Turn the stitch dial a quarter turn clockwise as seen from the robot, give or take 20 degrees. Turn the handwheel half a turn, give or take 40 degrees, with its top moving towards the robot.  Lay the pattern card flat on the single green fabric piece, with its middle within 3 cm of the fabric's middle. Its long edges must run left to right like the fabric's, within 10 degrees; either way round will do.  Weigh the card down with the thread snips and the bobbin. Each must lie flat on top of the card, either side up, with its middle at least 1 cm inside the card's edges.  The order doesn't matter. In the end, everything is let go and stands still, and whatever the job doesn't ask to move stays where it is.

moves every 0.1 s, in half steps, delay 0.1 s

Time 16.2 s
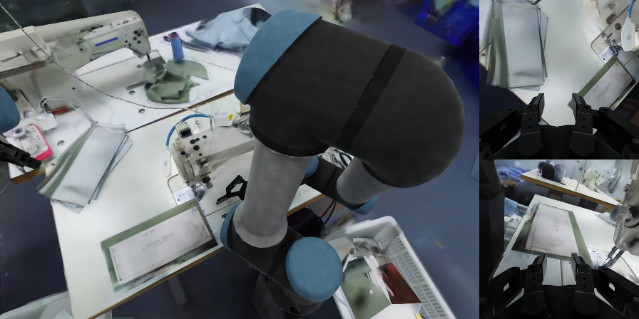C558 R486691331406528480472475593034 L381633330525595516594480472038

R522512685445616538500
R527532669454592521500
R524548652462568506500
R508548629473542492500
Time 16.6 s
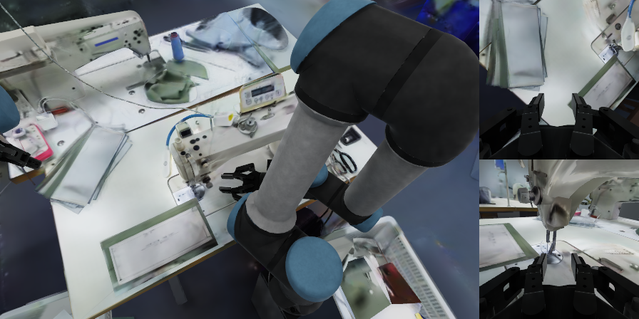C558 R488693353403515520519496598034 L381633330525595516594480472038

R491546610484520482500
R482530583492508483500
R477518563496500484500
R480508540499498490500
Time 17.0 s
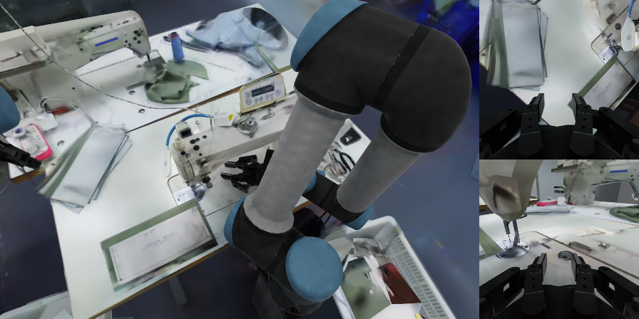C558 R487698365406523527528501596034 L381633330525595516594480472038

R485504525500498494500
R491502514
R496502507
R497502503
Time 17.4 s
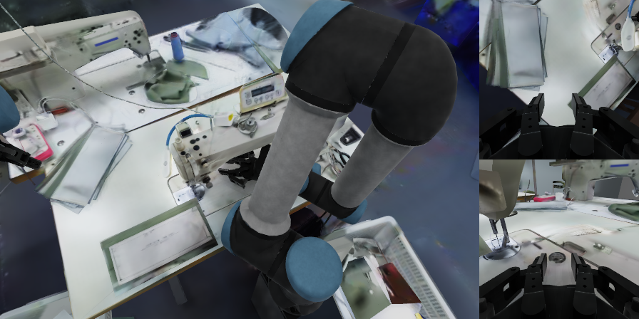C558 R486698368407525526527500596034 L381633330525595516594480472038

hold
hold
hold
hold
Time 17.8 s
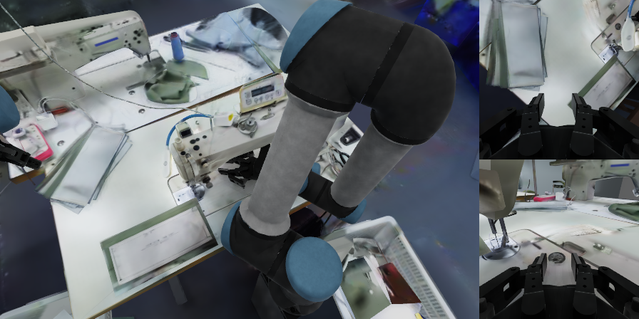C558 R485698368407525526527500596034 L381633330525595516594480472038

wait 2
R500500500500500500507
R500500500500500500507
R500500500500500500507
R500500500500500500507
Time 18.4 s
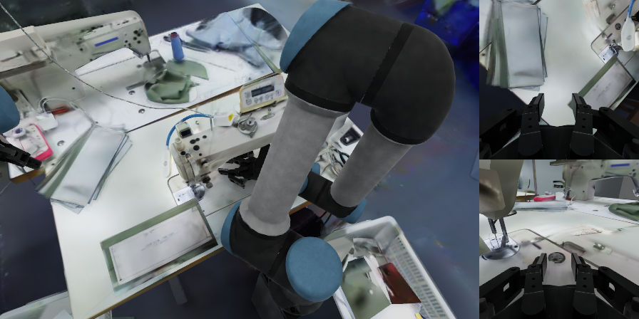C558 R485698368407525526527500596038 L381633330525595516594480472038

hold
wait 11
R497500500
hold
R494500500
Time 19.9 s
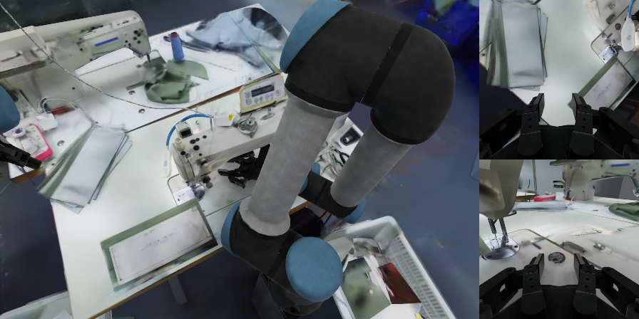C558 R485698368407525526527500596041 L381633330525595516594480472038

R494500500
R492500500
R492500500
R490500498
